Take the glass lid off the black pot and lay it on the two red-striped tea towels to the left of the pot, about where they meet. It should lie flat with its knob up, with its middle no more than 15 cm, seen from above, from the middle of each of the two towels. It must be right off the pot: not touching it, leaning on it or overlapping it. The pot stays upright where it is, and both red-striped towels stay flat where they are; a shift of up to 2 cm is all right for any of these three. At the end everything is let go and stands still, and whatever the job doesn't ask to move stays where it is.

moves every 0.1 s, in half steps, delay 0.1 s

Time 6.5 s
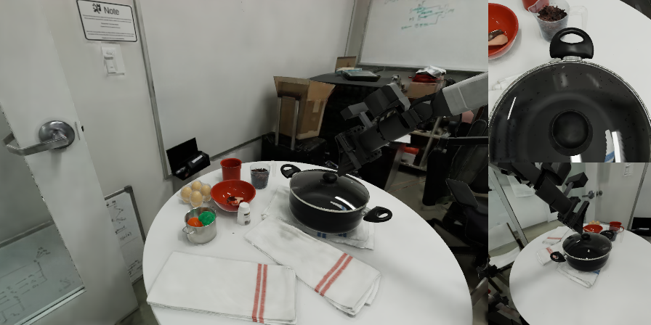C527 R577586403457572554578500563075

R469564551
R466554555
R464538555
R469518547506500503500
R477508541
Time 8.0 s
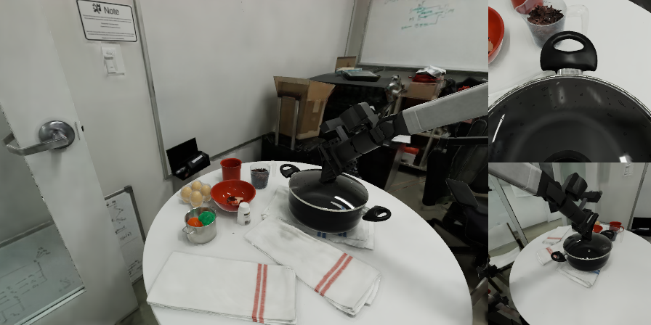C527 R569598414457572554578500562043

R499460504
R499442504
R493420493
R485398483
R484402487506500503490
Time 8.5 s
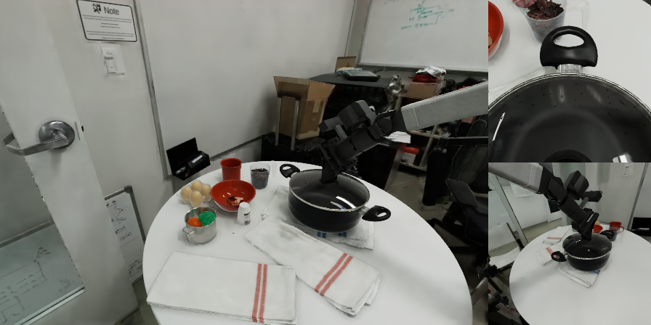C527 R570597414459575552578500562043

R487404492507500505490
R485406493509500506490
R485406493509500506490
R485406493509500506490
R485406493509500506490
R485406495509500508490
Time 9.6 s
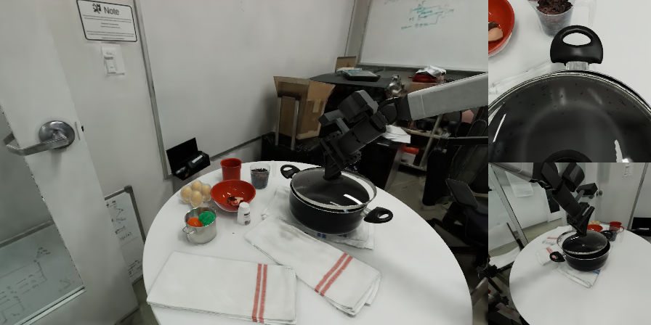C527 R569589409461577550578499563043

R489476529510500510490
R488486524509500508490
R490490523509500508490
R493492519507500505490
R495496515505500505490
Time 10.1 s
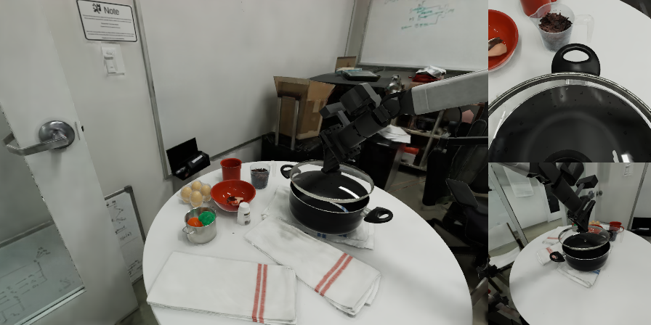C527 R567585411458574553578500563043

R499502508
R501506504
R500508498
R499508496
R499508496
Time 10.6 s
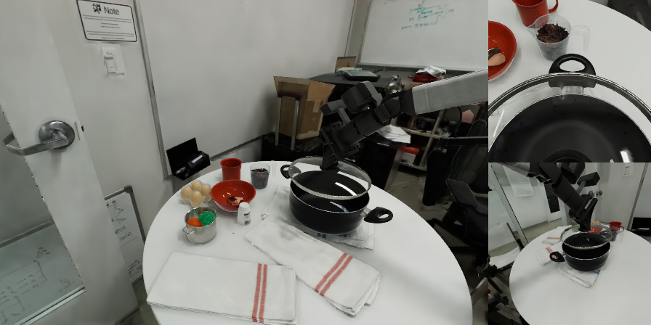C527 R567585412457572554578500562043

R499508496
R499508496
R501508496
R501508496
R501508496
R480508472498496498490
R462508449498492498490
R462508449498494498490
R451508431498490498490
R449506422498488498490
R449504418498488498490
R464494437500492498490
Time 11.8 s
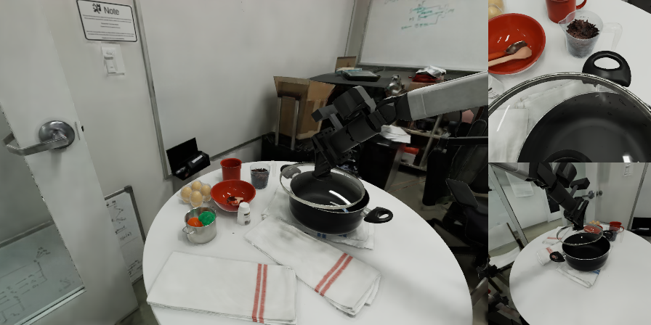C527 R557588401453574548572500570043

R462482441502490500490
R460474440504488503490
R453472433504486503490
R465474443504490503490
R458474436502486500490
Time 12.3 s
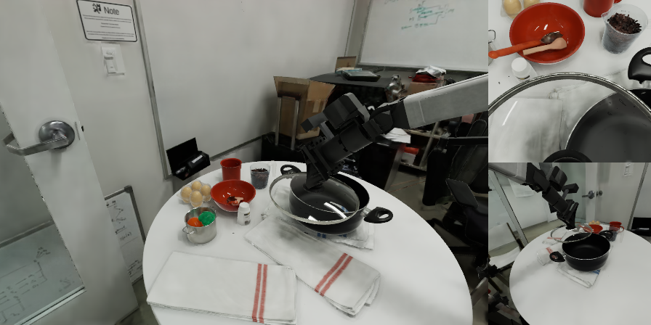C527 R548589390449574544565500576043

R455478431502484500490
R452478427502482500490
R460476438502484500490
R456478436502482500490
R453476433502482500490
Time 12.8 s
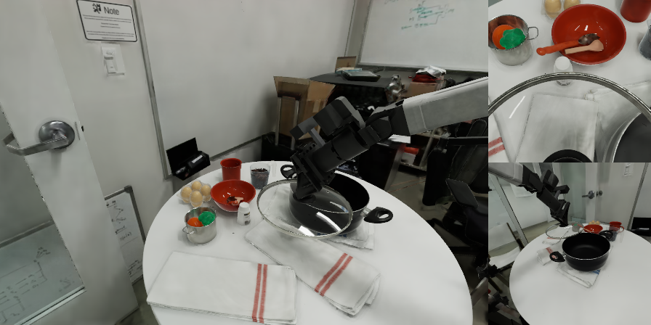C527 R539589377444574538557501582043

R447476430502480500490
R455480442502482500490
R456500436500482498490
R464526429497482491490
R462542424498482489490
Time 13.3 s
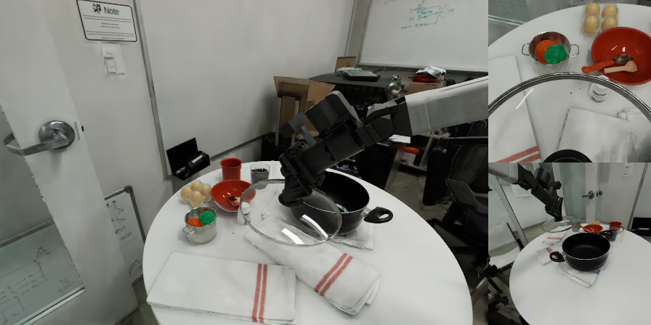C527 R528582367436569534548501588043

R470550436496486489490
R478584441495488485490
R487616447495490483490
R490638452495490483490
R498624463495492485490
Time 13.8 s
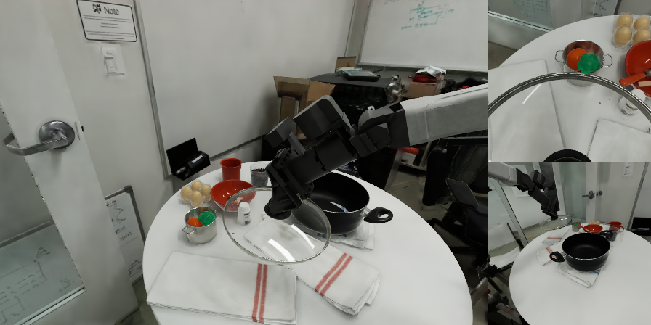C527 R520587357434569529541501591043

R500622474496494487490
R499620482499496492490
R498626487
R502614488501498494490
R511626486499498492490
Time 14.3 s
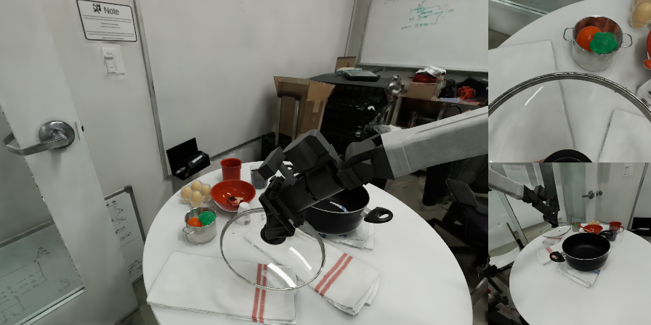C527 R518601355434570527539501592043

R517636483498498489490
R517624483498498489490
R521620481498498487490
R523612482498498487490
R519592483498498489490
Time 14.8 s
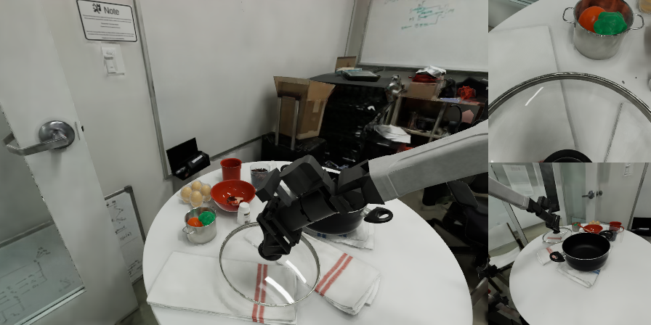C527 R518613355434570527539501592043

R517580483499498492490
R517566483499498492523
R515558484499498492523
R517558483499498492522
R530568479496498485500
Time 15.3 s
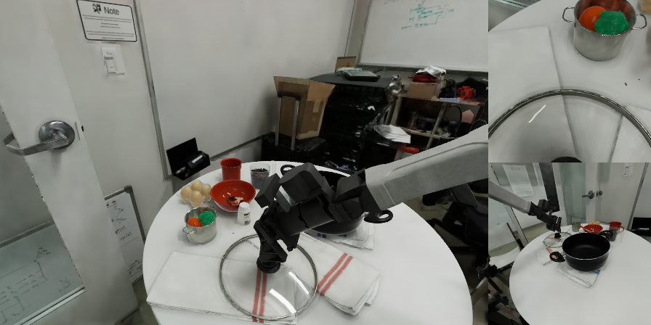C527 R514613357430565529539501592066

R541580473494498477500
R548586470492498474500
R550586470491498472500
R551586474490500474500
R556570479492502474509
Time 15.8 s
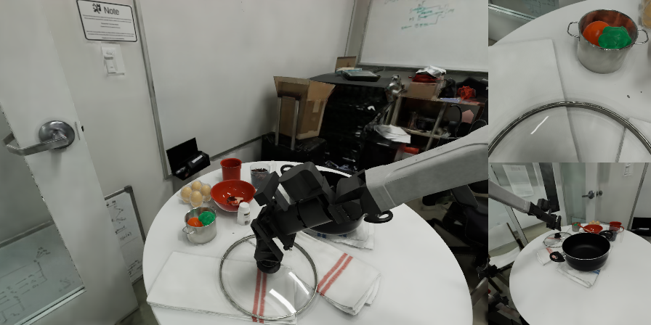C527 R514613355429565528538501593065

R558546484492502478509
R554500483495502485505
R543446487499502494500
R541396489
R536364490
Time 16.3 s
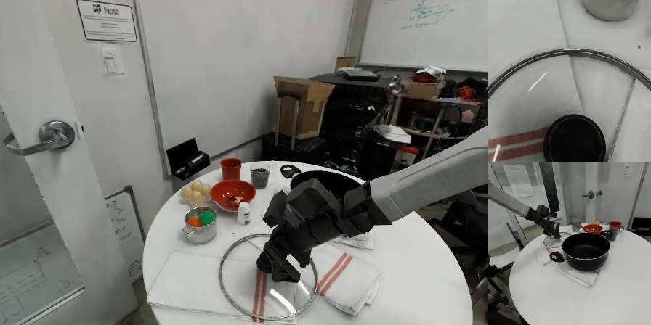C527 R527623349440576524537500593074

R519342497504502511500
R495358507505502517500
R493370507505504517500
R497410506504504511500
R503436505503504507500
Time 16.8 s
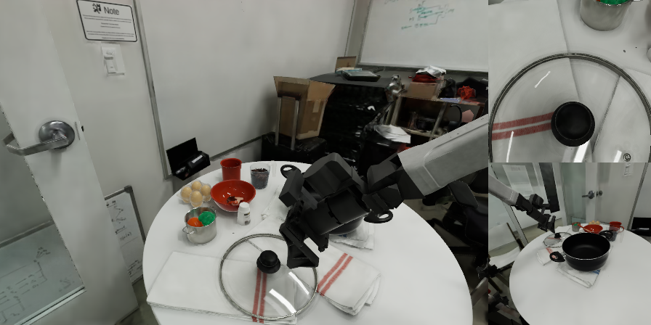C527 R532607348438575525537500593074

R495446507503502507500
R495446507503502509500
R493444507503504509500
R493444507503504509500
R488442510503504509500
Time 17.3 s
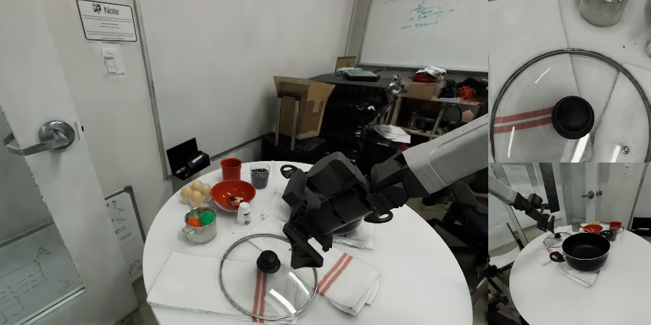C527 R533606347439575524537500593074

R488452510503502509500
R493472507501502506500
R499496504
R502510502
R502512500
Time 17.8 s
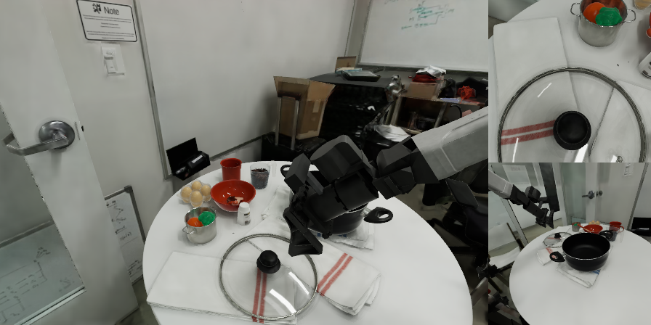C527 R531599348436572526537500593074

R502510500
R500510500
R500510500
R500510500
R500510500
R500510500
R500510500
R500510500
R500510500
R500508500
R500508500
R500508500
R500508500
R500508500
R500504500
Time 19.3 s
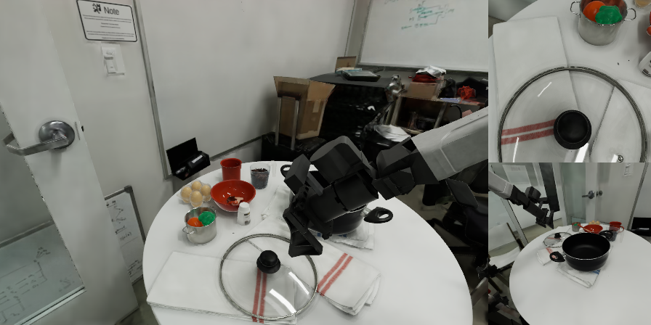C527 R531600348436573526537500593074

hold
hold
hold
hold
hold
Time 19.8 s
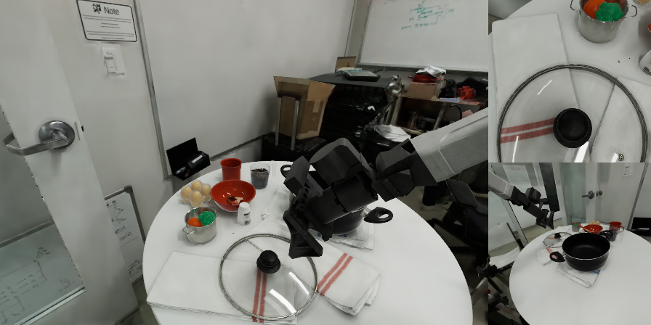C527 R531600348436573525537500593074

done
